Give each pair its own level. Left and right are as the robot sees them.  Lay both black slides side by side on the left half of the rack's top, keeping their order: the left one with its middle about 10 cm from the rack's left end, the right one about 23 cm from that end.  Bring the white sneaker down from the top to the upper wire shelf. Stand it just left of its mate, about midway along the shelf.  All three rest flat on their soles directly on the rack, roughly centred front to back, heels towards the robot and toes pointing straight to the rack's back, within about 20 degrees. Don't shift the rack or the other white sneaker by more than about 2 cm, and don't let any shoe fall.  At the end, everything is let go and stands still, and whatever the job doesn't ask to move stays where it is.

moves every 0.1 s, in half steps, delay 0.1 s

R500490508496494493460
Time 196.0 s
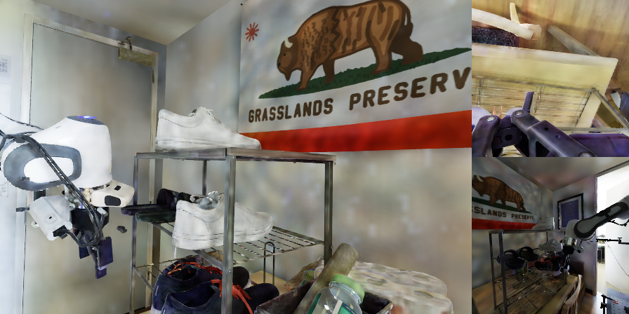C499 R415571405491596527424476560088e355472293

R499482515491486486460
R499464531481474472460
R500446543474466461467
R498436554469460454476
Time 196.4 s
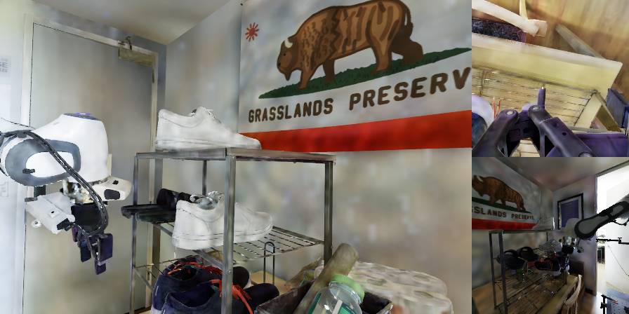C499 R415569406498597523417486554061e355472294

R501430557466458452486
R505430558464458451500
R510428559463460449500
R513426563467460446500
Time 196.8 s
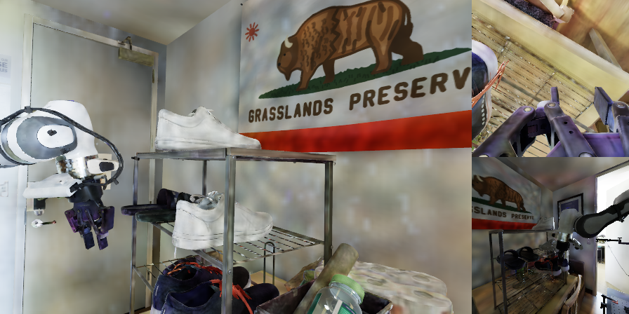C499 R413560414520597510407516533041e354471299

R513422565469460446500
R512416569472462443500
R510412571476462440500
R508406578486464438500
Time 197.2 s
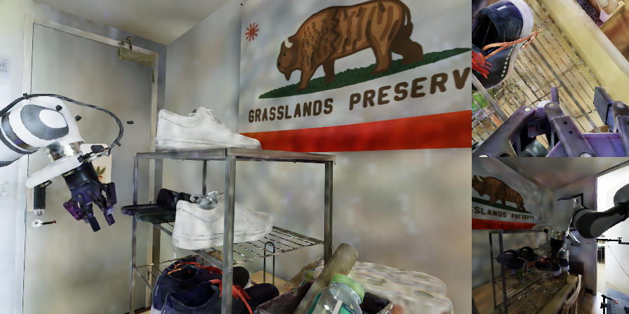C499 R413547425550586505414550504041e355471305

R506402581491466436500
R505398583499468434500
R503394585507470433500
R501396586512470436500
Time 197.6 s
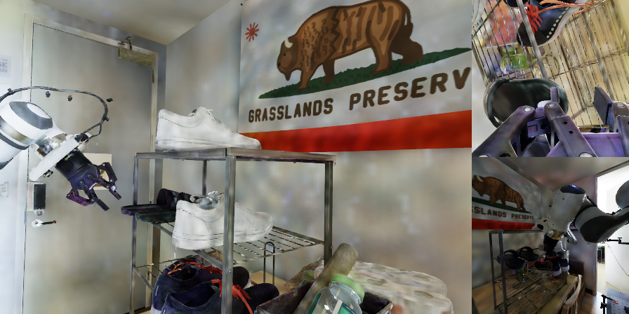C499 R413533436575565515437576487041e354472308

R500400586515470439500
R501418574513474452500
R502434563512480462500
R504458542510488479500
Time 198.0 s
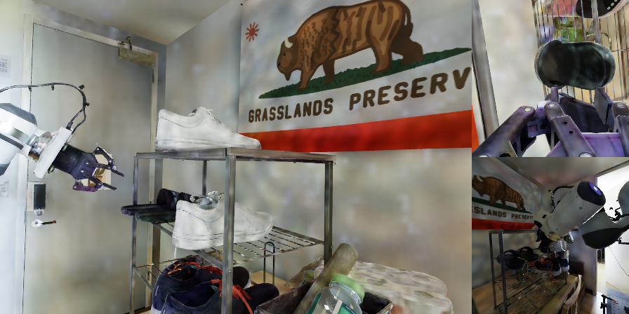C499 R413522445586542529461591485041e353472309

R505474530507494488500
R505484519505496495500
R506486517
R506488515
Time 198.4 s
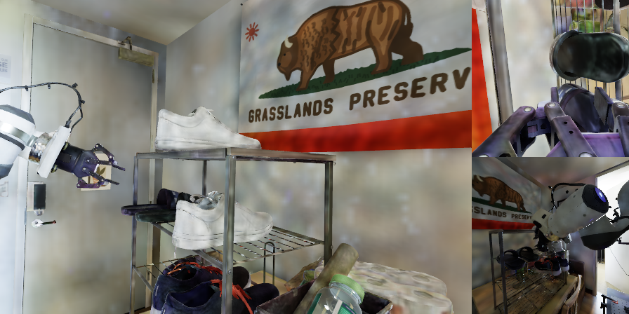C499 R413519448588536532467593485041e353472309

R505488513
R505492511
R502496508
R499498506
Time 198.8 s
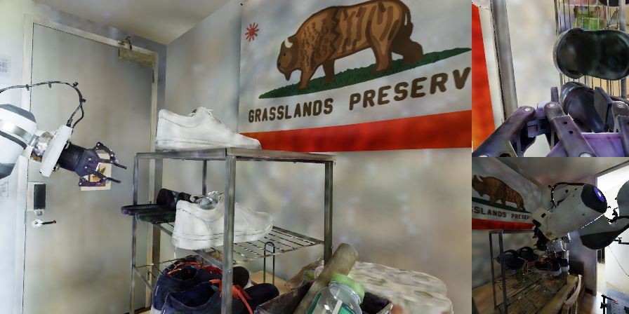C499 R413518449588535534468594486041e354472310

hold
hold
hold
hold
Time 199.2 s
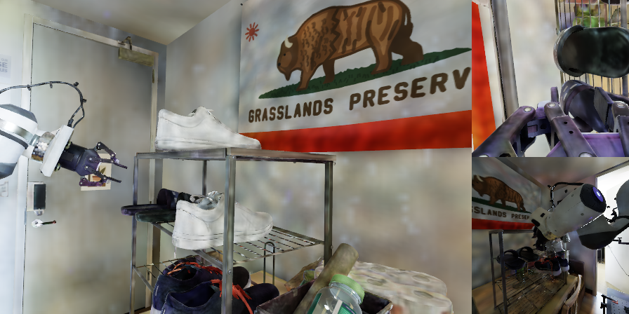C499 R413517450587535534468594487041e354472311

hold
R524512505500500498500
R546524514501498494500
R586546527500496490500
R616564539499494488500
R627570544498494490500
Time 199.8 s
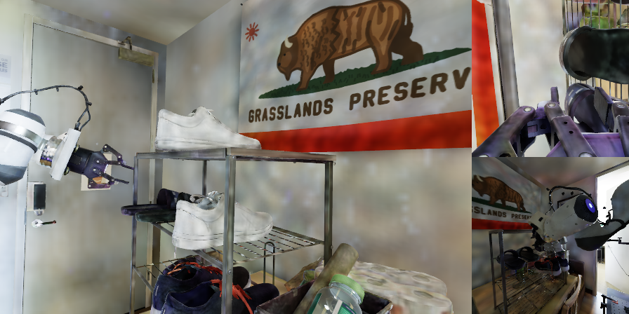C499 R423520453589529535474596487041e358472315

R626568547496496493500
R617552551
R610536557
R597526555
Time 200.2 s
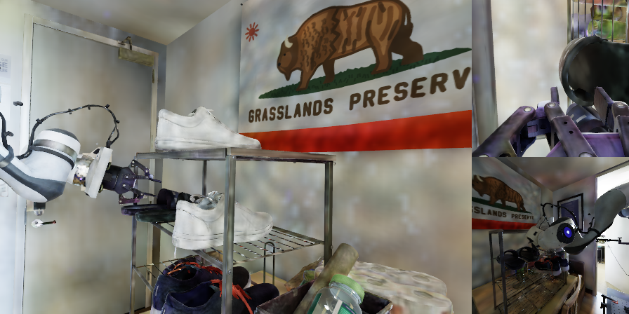C499 R440529458590526536478596485041e367474323

R588520551
R574516546
R565514542
R559512540
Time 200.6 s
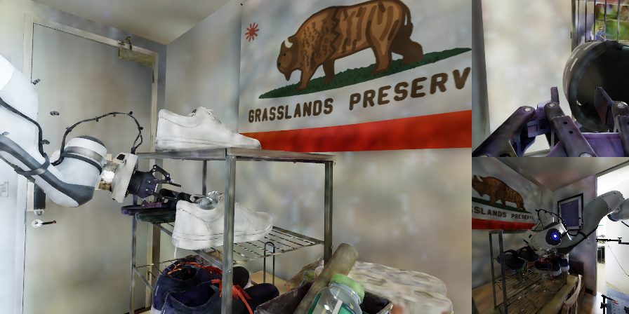C499 R455532464590526536478596486041e377477330

R556512538
R539508528
R521506522
R506502515
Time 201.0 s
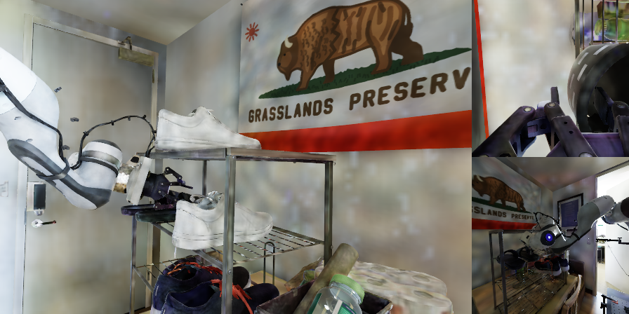C499 R462534467590526536477596487041e381480334

R498498511
R496496507
R495498505
R495498505
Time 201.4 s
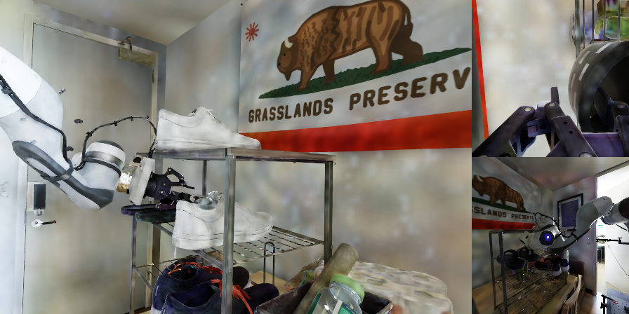C499 R462534469589527536477596487041e382480335

R497500503
hold
hold
hold
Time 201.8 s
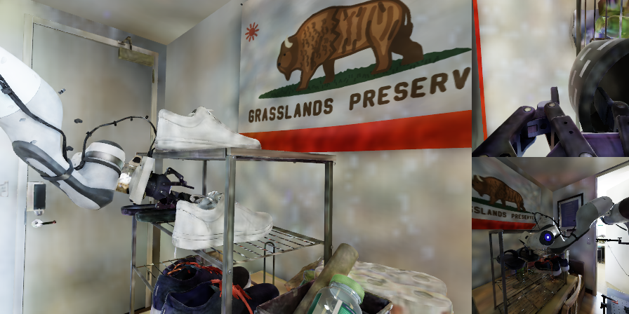C499 R462534469589526537478596485041e382480335

hold
hold
R500500498502500500460
R500500498502500500460
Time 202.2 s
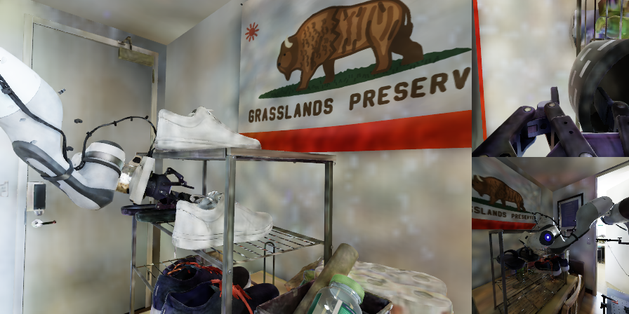C499 R462534469589526537478596485040e382480335

R500500498502500500461
R500500498502500500471
R500500498502500500481
R500498498502500500490
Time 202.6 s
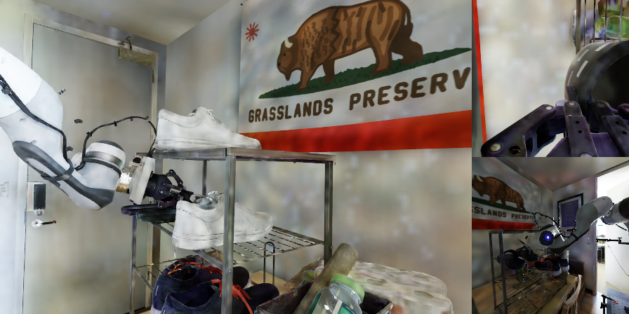C499 R462534469589527537478596485010e382480335

R500498498502500500491
R501498498502500500491
hold
hold
hold
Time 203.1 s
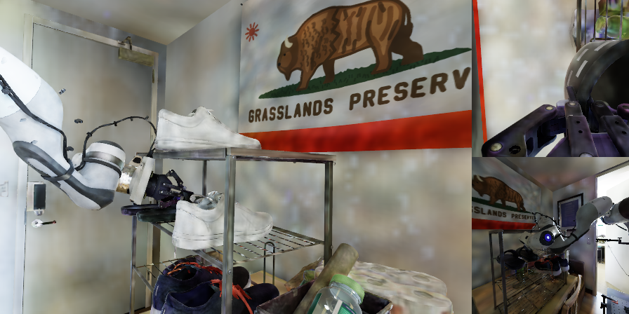C499 R462534469589526537478596485009e382480335

hold
R487488487
R476478475
R461474456
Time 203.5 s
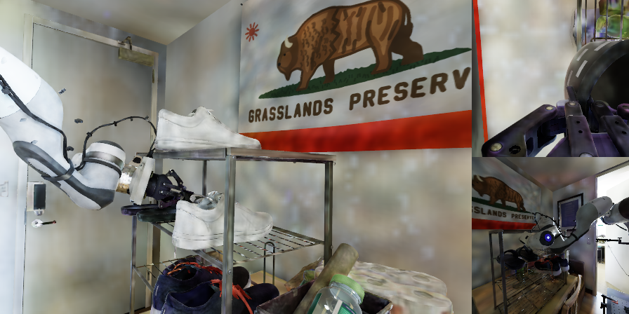C499 R462533469589526537478596485009e381480334

R449470440500498500491
R431472415498496500491
R418476394499494502491
R408476380
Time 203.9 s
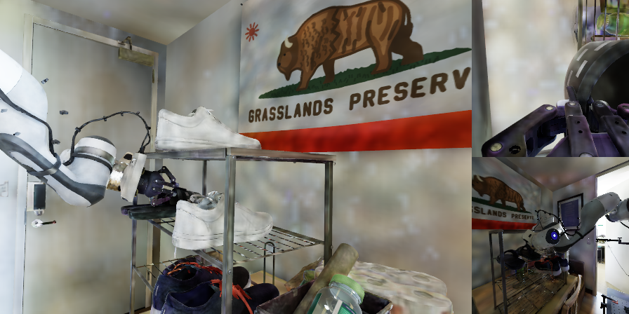C499 R455530465588526540479597485009e376477329

R404476370498498500491
R393472367
R383470369500500500491
R364466367
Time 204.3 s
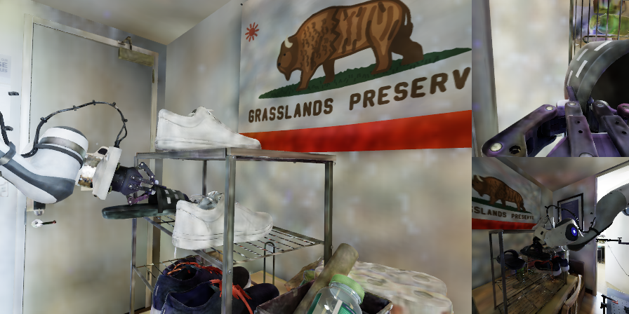C499 R442528451586527543478596484009e362472315

R354462366
R349448365
R352434366495504495491
R378398381494506493491
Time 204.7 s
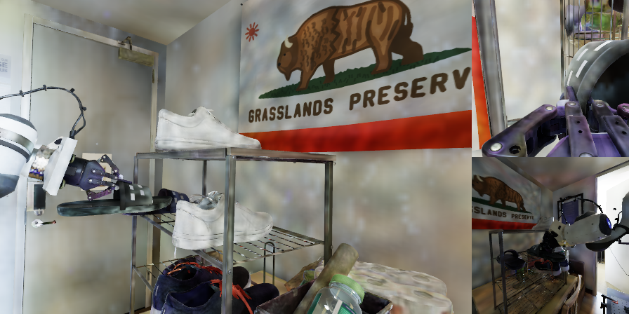C499 R420523437585528545476596486009e346473296

R402370396494506493491
R444344427494506493491
R476330456493506496491
R504328483491506498491
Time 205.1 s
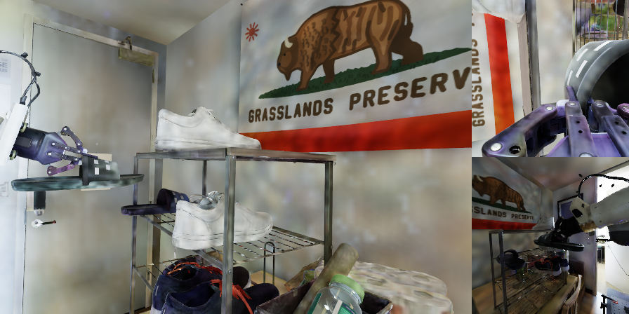C499 R404503425585525546479597487009e337479278

R517332504490506500491
R518366516488504503491
R515396521488504503491
R511444522489502505491
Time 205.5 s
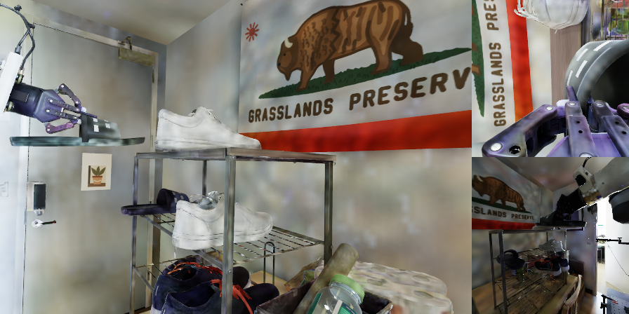C499 R405478422587522545481597489009e337480275

R506476519489502505491
R503496514489504505491
R502502510488504503491
R499502506488504503491
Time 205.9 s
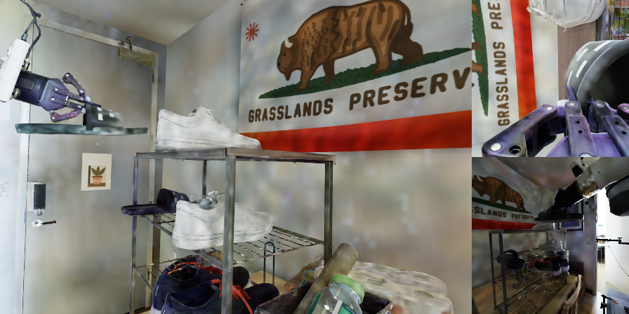C499 R406473424586523545480597488009e339478278

R499502504488502503491
R497500505490502502491
R495500505494502501491
R497500505
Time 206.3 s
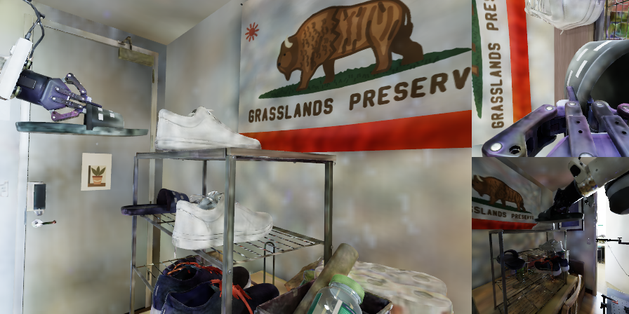C499 R406473424587526543479597485009e340478279

hold
hold
hold
R501500496
